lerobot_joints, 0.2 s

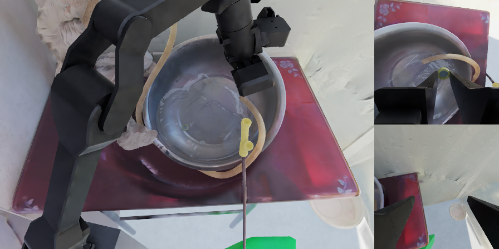R joints 0 68 74 -44 1 0, 348 -314 301, 78 -1 -62, -1 -100 1, 86. L joints -30 127 128 -78 16 38, 390 33 168, 5 -34 -94, -94 -33 7, 17. Camera 19 89 533, 53 11 -84, 20 -98 0
{"right_j1.pos": -0.3, "right_j2.pos": 68.3, "right_j3.pos": 73.8, "right_j4.pos": -43.9, "right_j5.pos": 0.7, "right_j6.pos": -0.4, "right_grip.pos": 100, "left_j1.pos": -30.0, "left_j2.pos": 127.3, "left_j3.pos": 128.0, "left_j4.pos": -77.6, "left_j5.pos": 15.9, "left_j6.pos": 37.9, "left_grip.pos": 20}

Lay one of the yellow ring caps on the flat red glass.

{"right_j1.pos": -0.3, "right_j2.pos": 68.3, "right_j3.pos": 73.8, "right_j4.pos": -43.9, "right_j5.pos": 0.7, "right_j6.pos": -0.4, "right_grip.pos": 100, "left_j1.pos": -37.5, "left_j2.pos": 126.5, "left_j3.pos": 128.6, "left_j4.pos": -73.0, "left_j5.pos": 14.2, "left_j6.pos": 38.0, "left_grip.pos": 14}
